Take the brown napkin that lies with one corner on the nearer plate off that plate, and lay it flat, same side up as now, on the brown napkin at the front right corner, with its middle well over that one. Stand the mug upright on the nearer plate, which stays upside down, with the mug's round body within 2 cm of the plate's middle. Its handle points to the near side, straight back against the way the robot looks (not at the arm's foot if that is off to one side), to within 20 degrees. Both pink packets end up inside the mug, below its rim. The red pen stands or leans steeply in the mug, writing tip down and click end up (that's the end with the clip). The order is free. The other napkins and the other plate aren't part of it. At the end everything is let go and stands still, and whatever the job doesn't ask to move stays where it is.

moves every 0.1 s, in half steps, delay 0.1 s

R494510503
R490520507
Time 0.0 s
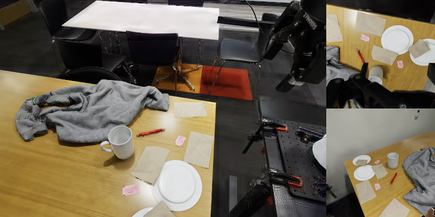C547 R554558325483598510493509401088e686486317

R476544515499504499500
R463566522497506497500
R445598535496510496492
R432622545494514494492
R420642550493516493460
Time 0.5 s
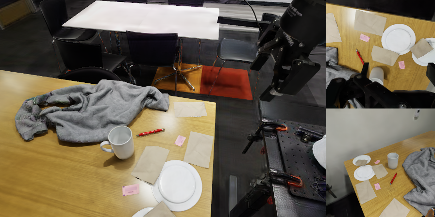C547 R550567327483598509491508401083e678482317

R413654554493516490461
R409658556493516490463
R408660557496516490473
R402658557496516490482
R398658556496516490491
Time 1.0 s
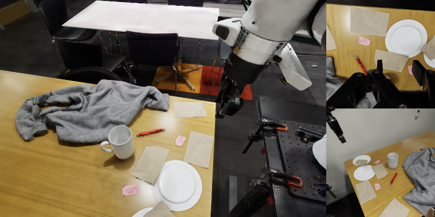C547 R537595336487599506482504402045e649474321

R393658557496516490500
R392662558496516490500
R392664558494516491500
R391666560494516491500
R391666560496516493500
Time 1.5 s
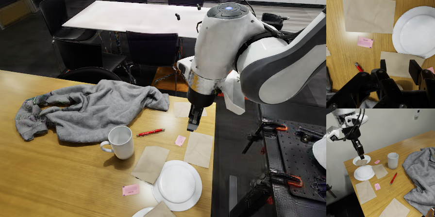C547 R523622345493600503473501404040e612479331

R391666560497514491500
R393664560499514493500
R395664559499514493500
R406654553499512496500
R416646546500512497500
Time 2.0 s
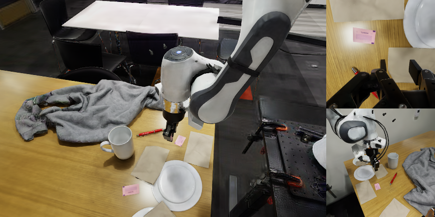C547 R509648353498600501466500406040e586496340

R432622536500510497500
R446600528500508500500
R457568519
R470544515
R476522513
